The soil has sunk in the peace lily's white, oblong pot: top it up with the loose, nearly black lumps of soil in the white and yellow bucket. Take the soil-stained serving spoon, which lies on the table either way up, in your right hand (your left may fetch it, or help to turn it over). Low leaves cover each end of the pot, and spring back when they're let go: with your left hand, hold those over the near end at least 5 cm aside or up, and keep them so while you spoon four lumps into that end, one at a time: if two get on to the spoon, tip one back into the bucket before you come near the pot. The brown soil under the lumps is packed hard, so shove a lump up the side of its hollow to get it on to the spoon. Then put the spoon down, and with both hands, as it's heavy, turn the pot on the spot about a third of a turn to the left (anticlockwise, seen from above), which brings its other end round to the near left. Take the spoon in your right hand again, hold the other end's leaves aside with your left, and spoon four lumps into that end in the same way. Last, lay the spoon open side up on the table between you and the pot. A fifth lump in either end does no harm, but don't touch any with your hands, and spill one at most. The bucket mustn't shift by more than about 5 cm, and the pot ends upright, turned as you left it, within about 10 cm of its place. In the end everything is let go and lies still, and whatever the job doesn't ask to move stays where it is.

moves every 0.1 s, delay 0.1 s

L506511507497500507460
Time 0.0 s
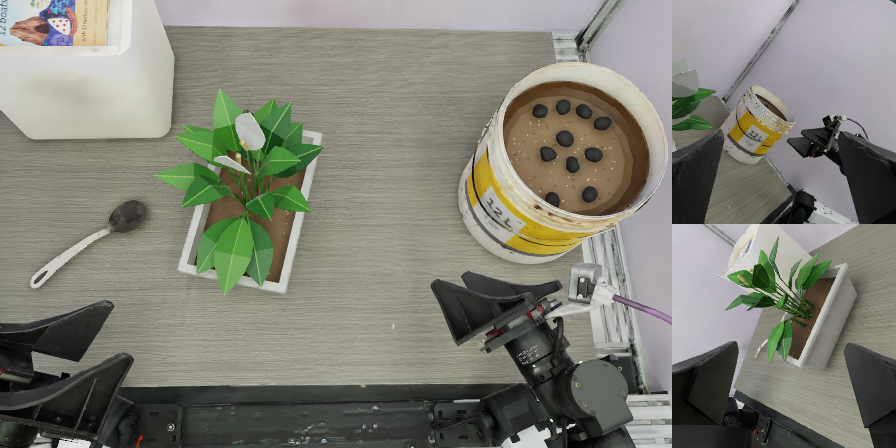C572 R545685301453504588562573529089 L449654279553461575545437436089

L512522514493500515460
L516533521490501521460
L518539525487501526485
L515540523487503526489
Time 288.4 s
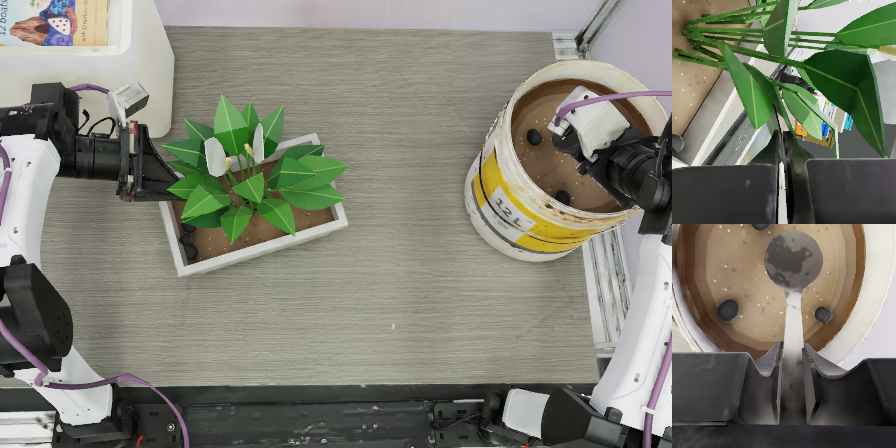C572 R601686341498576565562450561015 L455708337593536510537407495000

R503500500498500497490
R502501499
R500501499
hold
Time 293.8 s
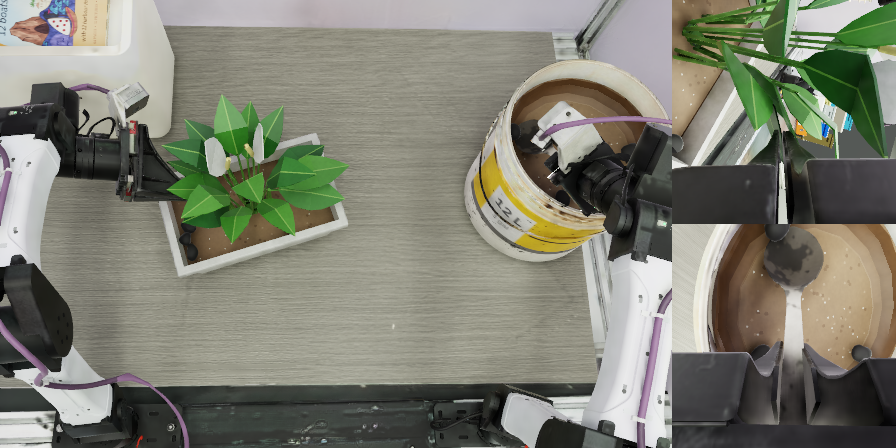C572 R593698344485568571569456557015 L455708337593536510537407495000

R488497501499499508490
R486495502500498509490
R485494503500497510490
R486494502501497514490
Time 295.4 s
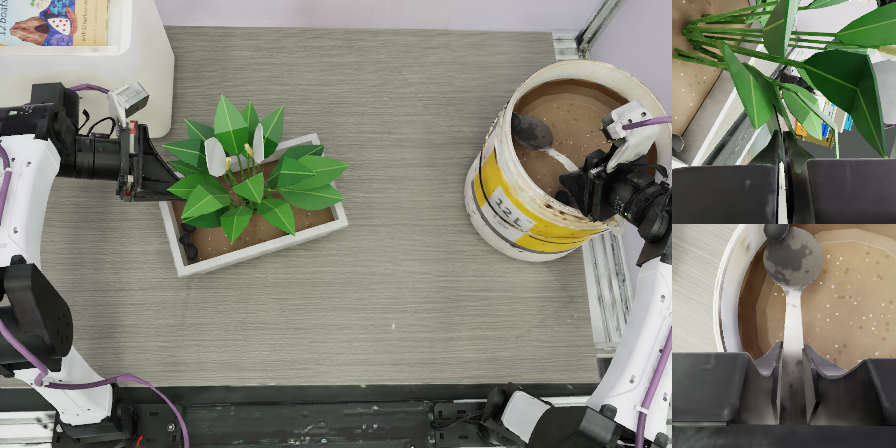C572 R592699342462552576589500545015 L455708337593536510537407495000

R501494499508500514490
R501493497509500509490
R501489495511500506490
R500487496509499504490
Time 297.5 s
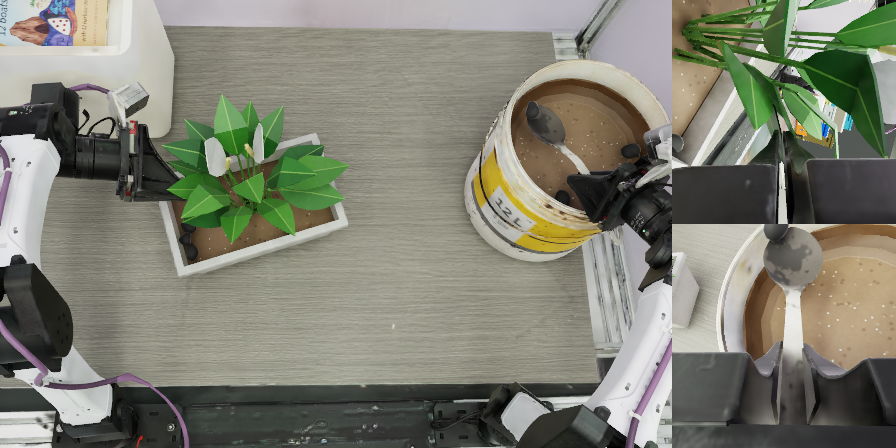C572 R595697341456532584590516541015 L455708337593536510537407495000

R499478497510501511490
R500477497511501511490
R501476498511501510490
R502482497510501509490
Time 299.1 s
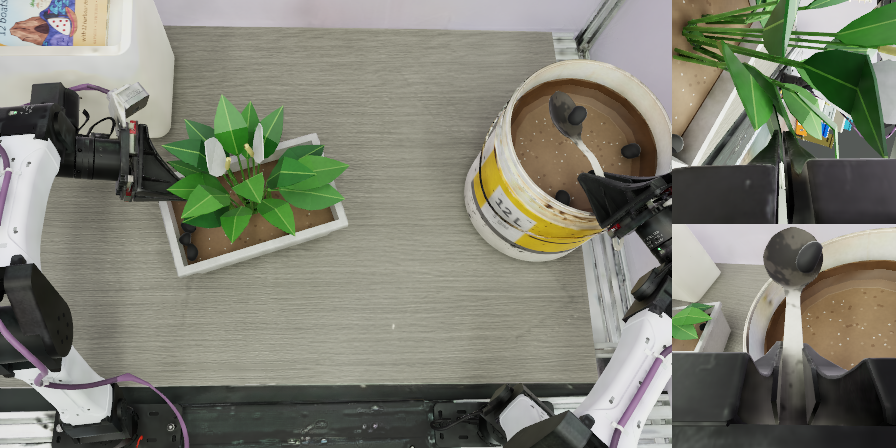C572 R595690339454508588586529542015 L455708337593536510537407495000

R502501502
R502500502
hold
hold
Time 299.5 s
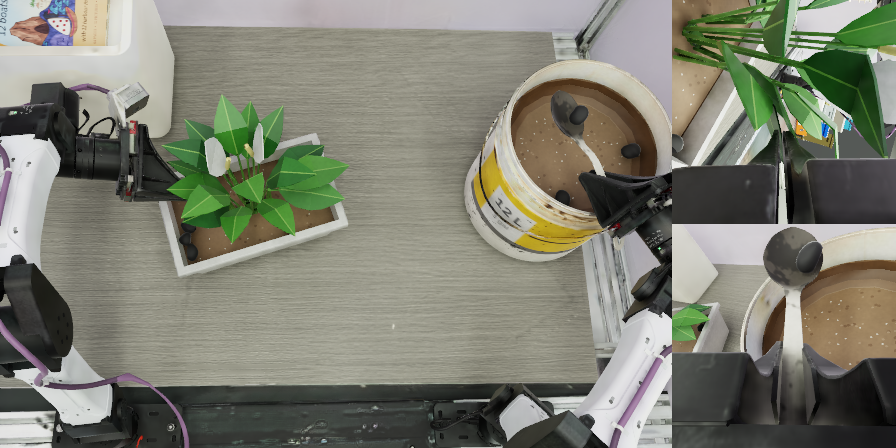C572 R596690339455508589587529541015 L455708337593536510537407495000

hold
hold
hold
hold
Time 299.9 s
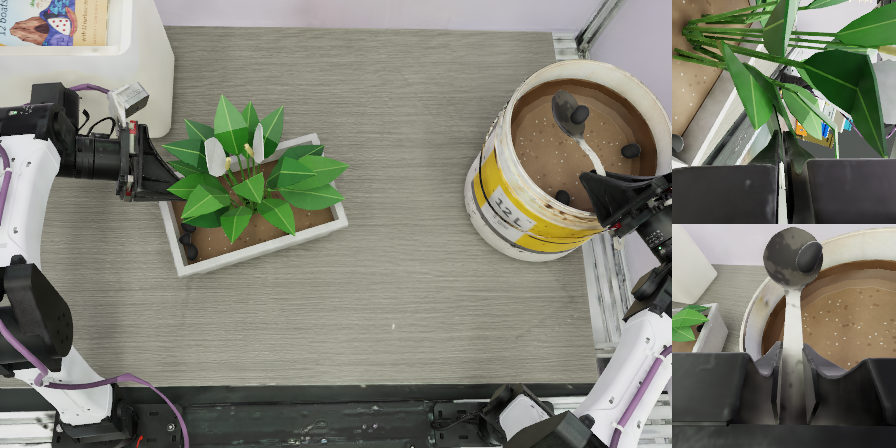C572 R596689339456509589587529540015 L455708337593536510537407495000

hold
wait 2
R501507495495501493490
R502513490490502487490
R502508487487503480490
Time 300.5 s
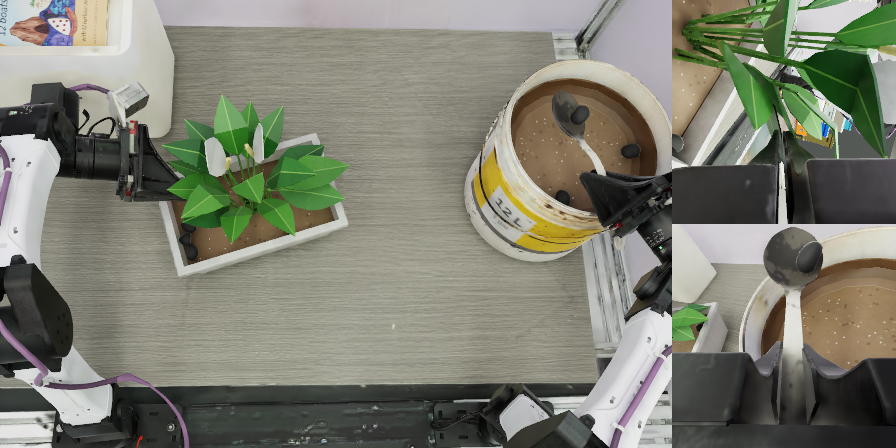C572 R597689339457512589588526539015 L455708337593536510537407495000

R501506486486503476490
R489506481485503476490
R475506477486503476490
R463509472489503484490
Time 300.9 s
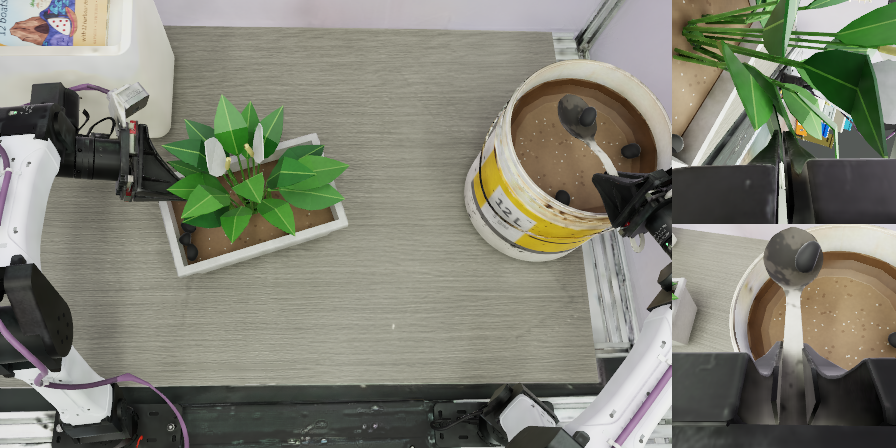C572 R597686336465528589594510534015 L455708337593536510537407495000

R458506469495504490490
R462503471499505495490
R463512475499507500490
R465519479498508503490
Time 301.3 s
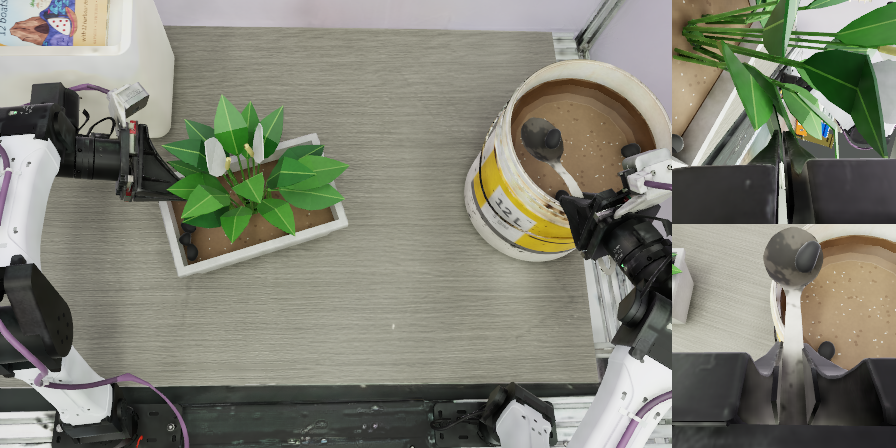C572 R582685326470535589595498532015 L455708337593536510537407495000

R470521484498509503490
R472517486500512503490
R473513489503514502490
R478512492503515502490
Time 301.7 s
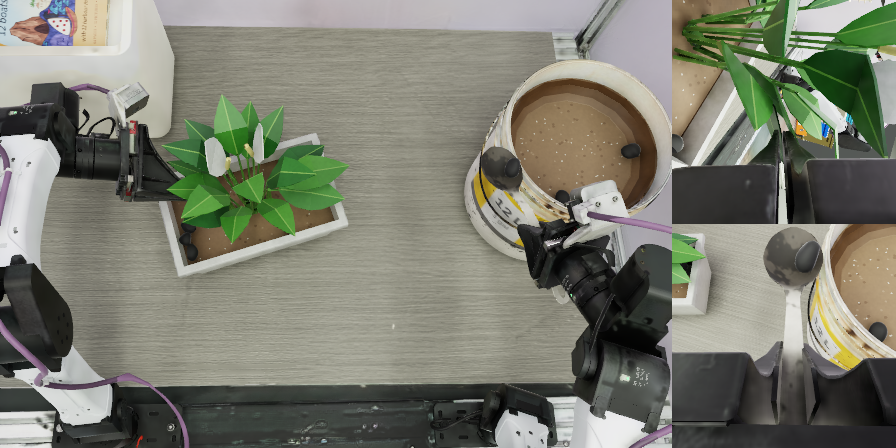C572 R571691319472538588595500531015 L455708337593536510537407495000

R479511493504515503490
R482508496505517504490
R478511497506517504490
R477511496506515505490
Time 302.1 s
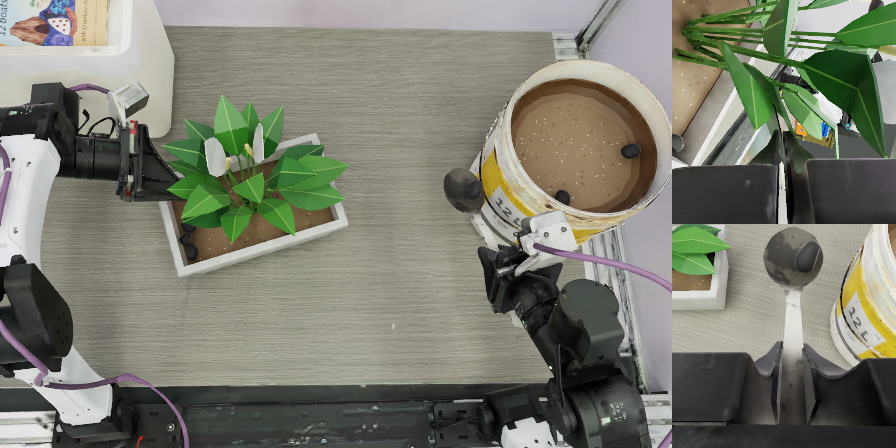C572 R558695312472538588595499530015 L455708337593536510537407495000

R479507496506515506490
R480505497506515507490
R485502500506513507490
R480506497505511507490
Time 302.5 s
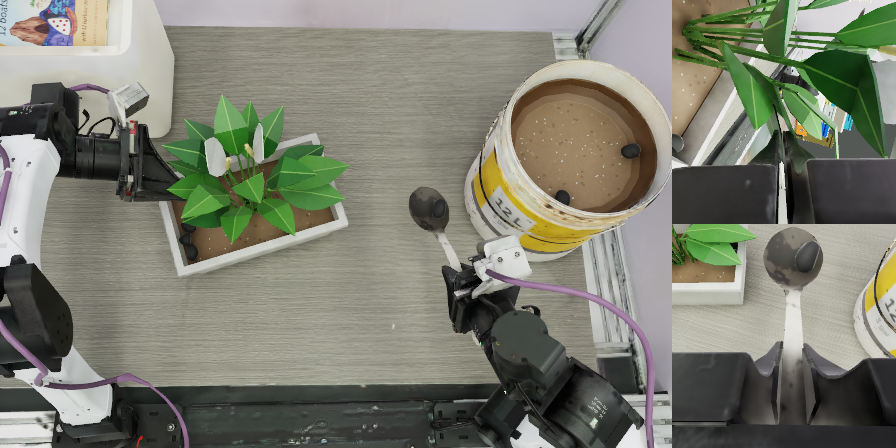C572 R547699307472536589595499531015 L455708337593536510537407495000

R478509495503509507490
R470511489503507507490
R474510491502506506490
R476512490502507505490
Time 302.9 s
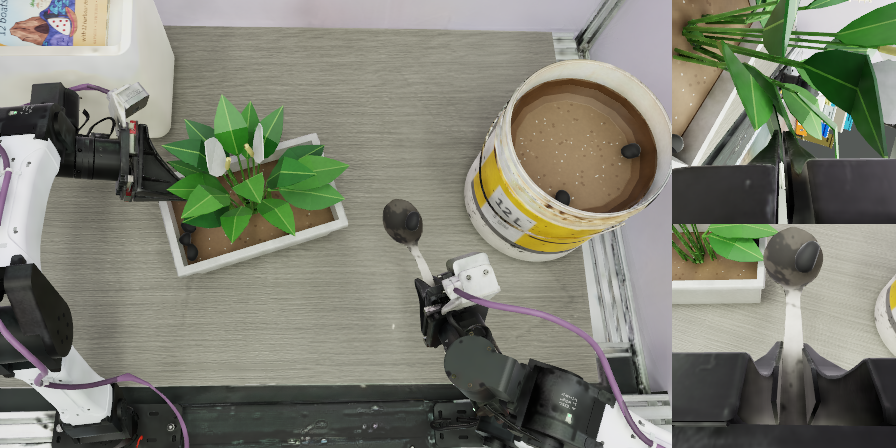C572 R537702303471536589595501531015 L455708337593536510537407495000

R476512488502507505490
R471514483502505505490
R478512486502505504490
R480511486502506504490
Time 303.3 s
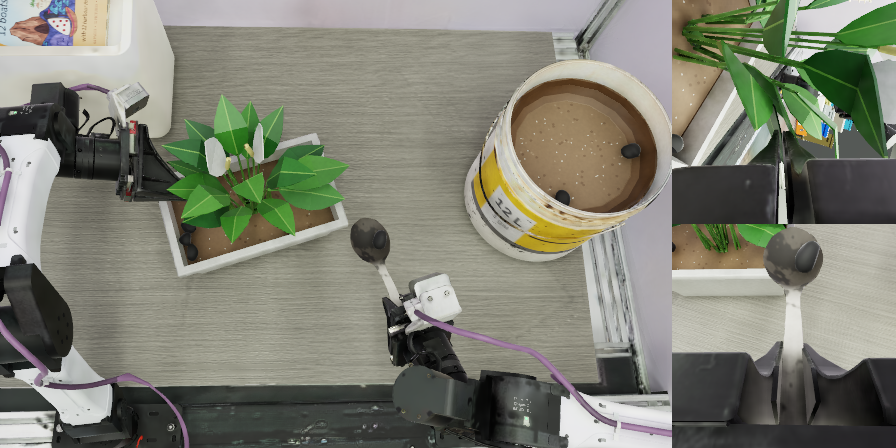C572 R527706297469536588595502533015 L455708337593536510537407495000

R480508484502506504490
R475506479503505504490
R479504483503505504490
R479505485503506503490
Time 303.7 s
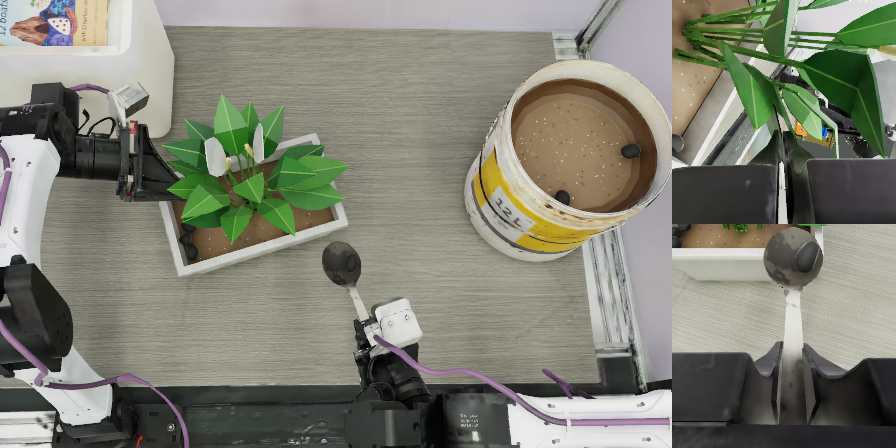C572 R517712290469539587594501533015 L455708337593536510537407495000

R479503486503505503490
R472503483504504502490
R478503486504503502490
R476503489504503501490
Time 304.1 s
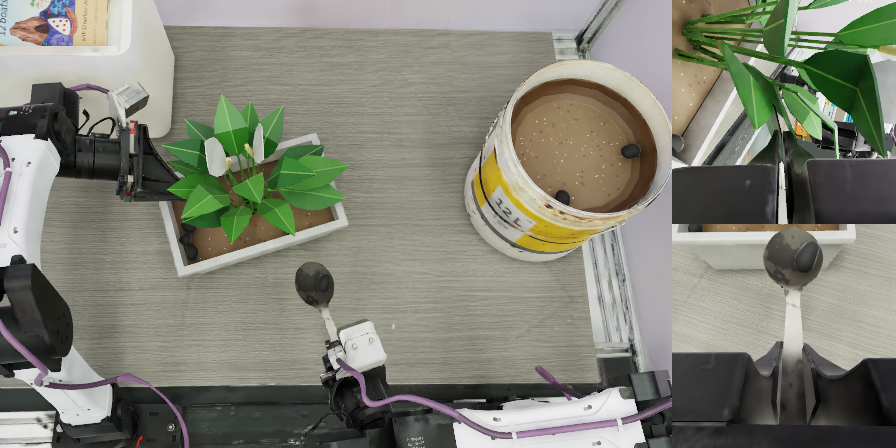C572 R507715284469540586594501533015 L455708337593536510537407495000

R474500492504503501490
R465499491504502500490
R471499492504501500490
R470499497503501499490
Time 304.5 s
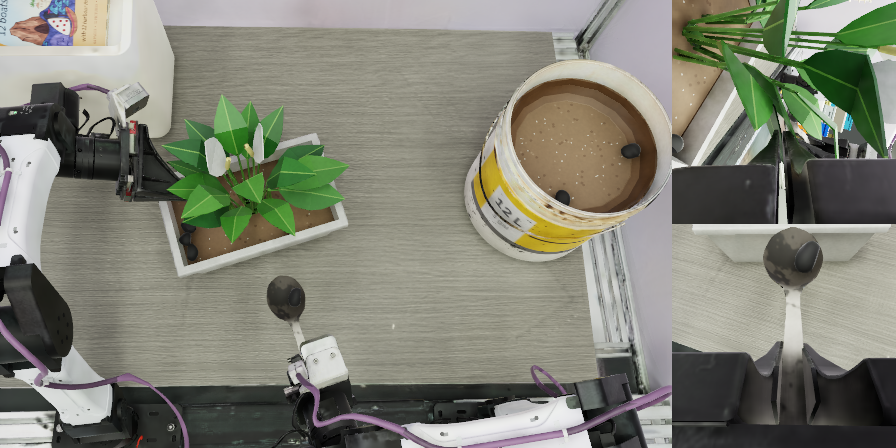C572 R497717280470542586595501532015 L455708337593536510537407495000

R468498501502501499490
R460497503501501499490
R467501503
R467502508499500497490
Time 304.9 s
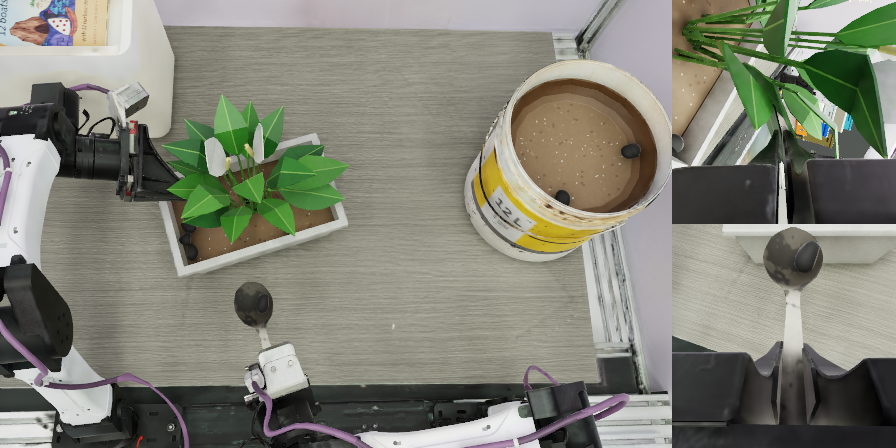C572 R483718278471543586595500532015 L455708337593536510537407495000

R466501512498500496490
R459499515496499496490
R466501513497499496490
R474504519495498494490
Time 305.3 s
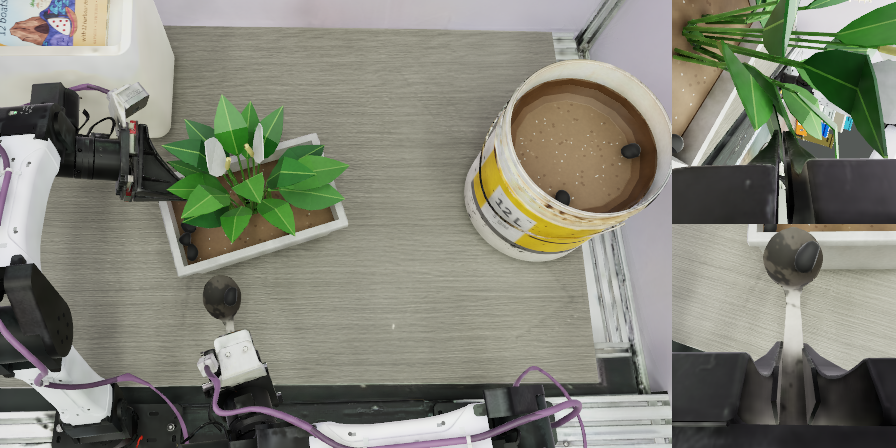C572 R473718281472546584595500531015 L455708337593536510537407495000

R479503527493498492490
R477501535491498491490
R492499541491497485490
R509502538491495478490
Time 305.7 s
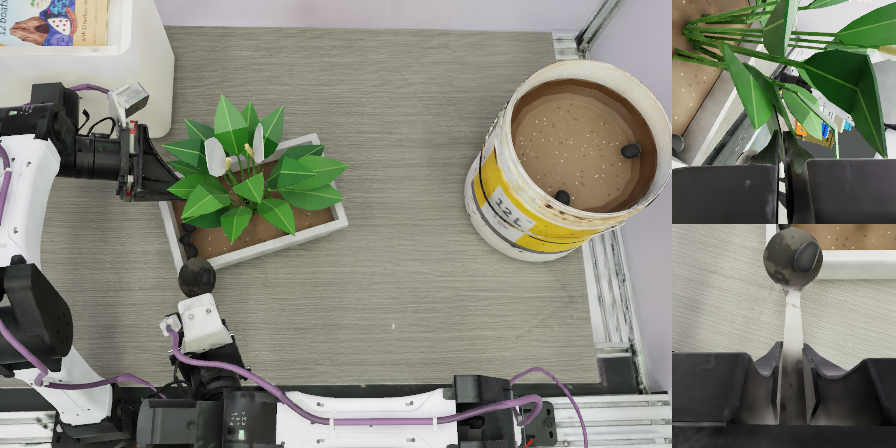C572 R464717290474553581595499531015 L455708337593536510537407495000

R518504522493494478490
R523503517493492477490
R524503513494491477490
R522504511495491478490
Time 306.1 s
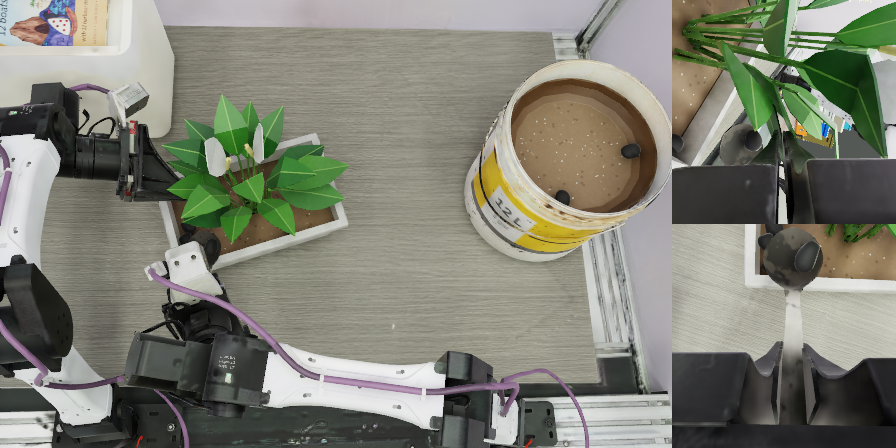C572 R466716300481563575593488534015 L455708337593536510537407495000

R518502512496493482490
R516502513497495485490
R513501512498496487490
R512500510498497489490
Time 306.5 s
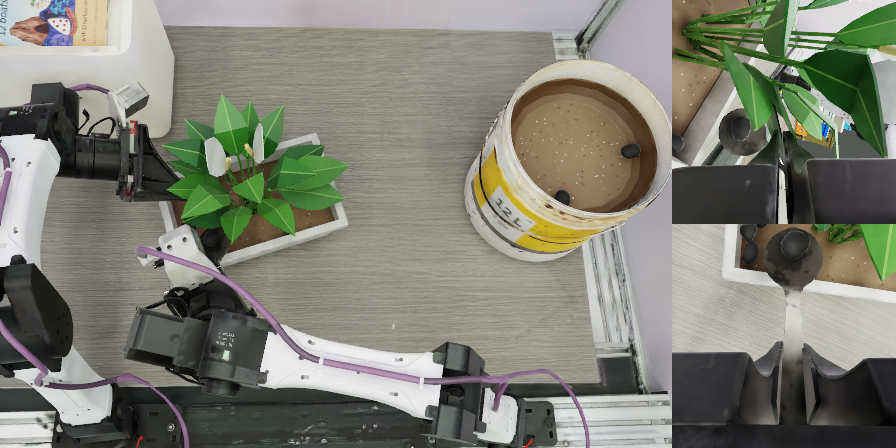C572 R469715304485568572589477540015 L455708337593536510537407495000

R511500508499497491490
R509501505501488483490
R508502503504479474490
R505502502506470467490
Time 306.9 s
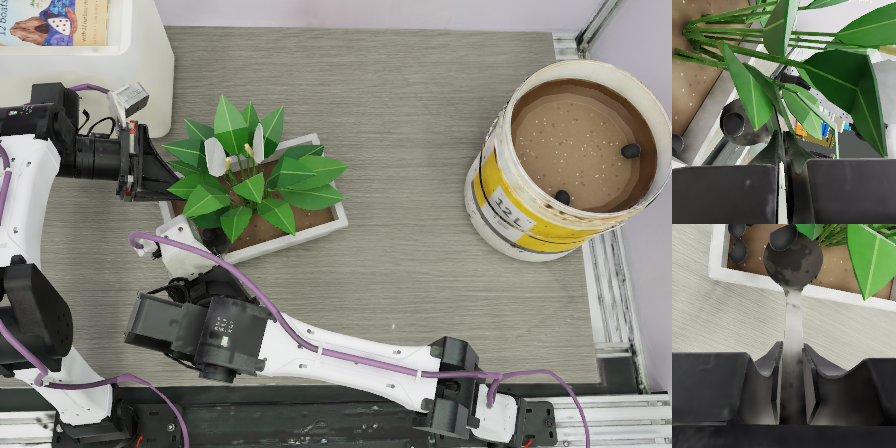C572 R471714306488570570584470545015 L455708337593536510537407495000

R506503501507466462490
R506501500507468464490
R505496498507471468490
R503494497508463462490
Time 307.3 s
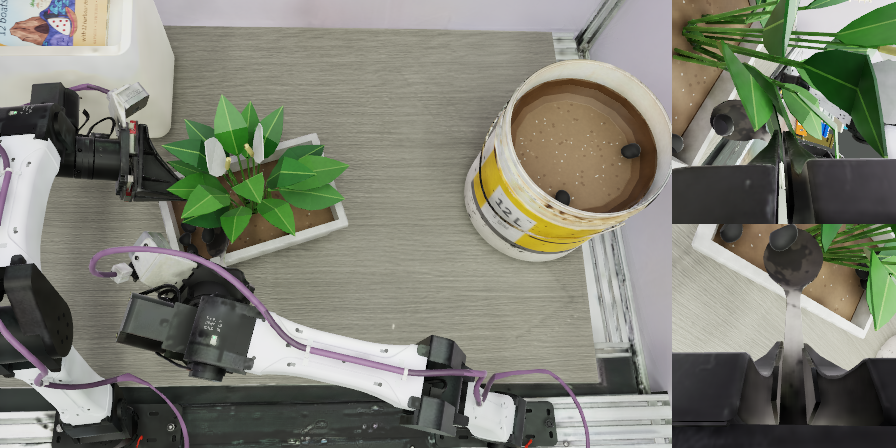C572 R471714308489571570557447563015 L455708337593536510537407495000

R504495497510455453490
R503495499510457456490
R503495499509463461490
R503499500507476473490
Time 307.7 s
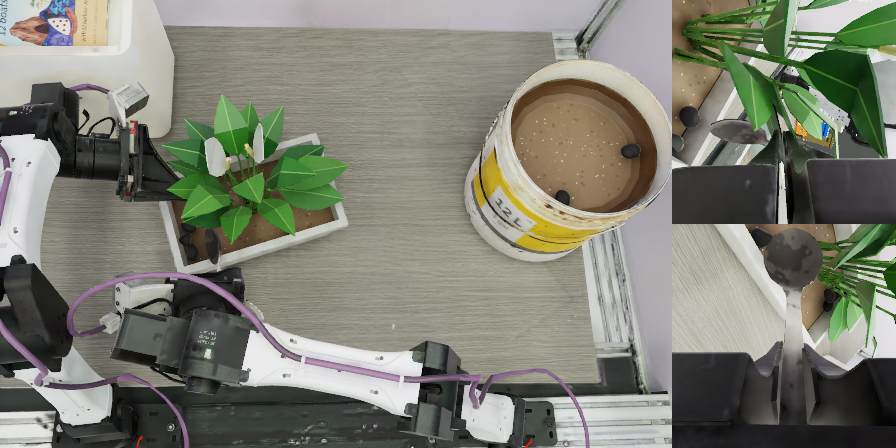C572 R471712308487571570510431572015 L455708337593536510537407495000

R504500500505486483490
R504501499504493489490
R504502499503496492490
R504502498503498494490
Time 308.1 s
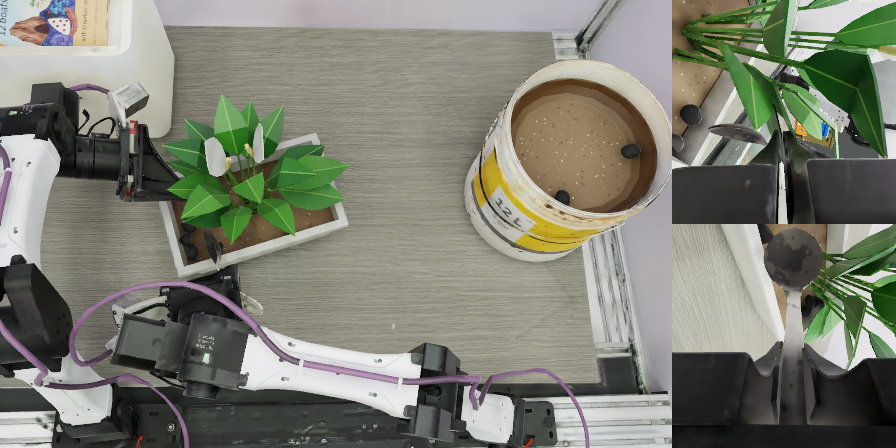C572 R471711308487571570490429570015 L455708337593536510537407495000

R504502498503498495490
R504502498503499496490
R503501499502500497490
R502497501
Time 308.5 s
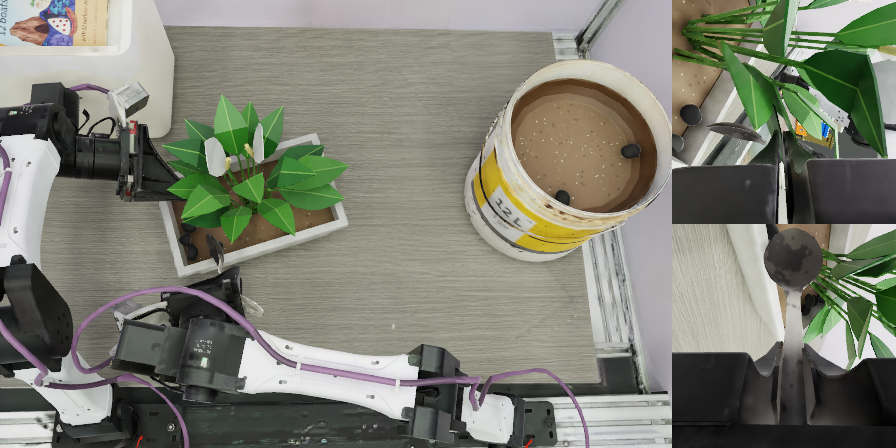C572 R471713307488571570484429569015 L455708337593536510537407495000

R501496502
R500497502
R500497501
R499498501
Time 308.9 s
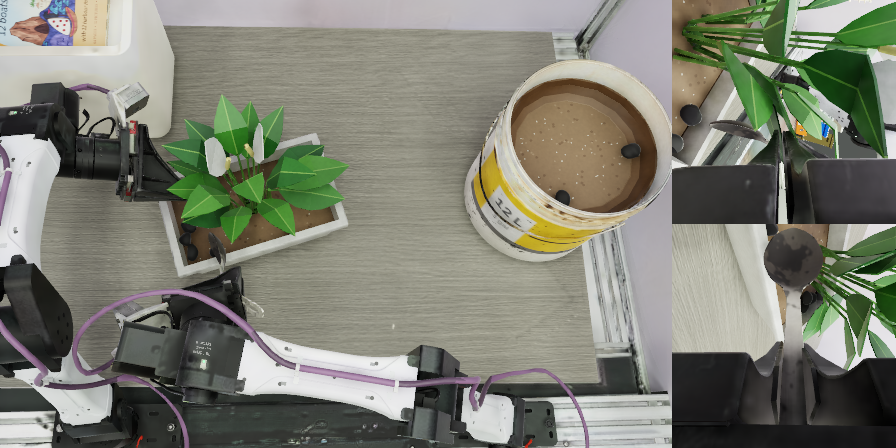C572 R472712308489570571484428568015 L455708337593536510537407495000

R499498501
R499498501
hold
hold
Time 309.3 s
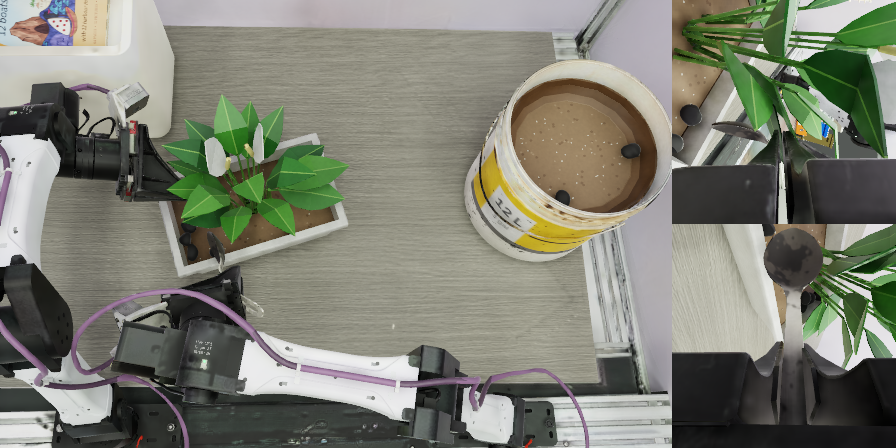C572 R472711308488569571485428568015 L455708337593536510537407495000

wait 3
R496496500504500507490
R491490500508499515490
R493490497512497522490
R496482493514495529490
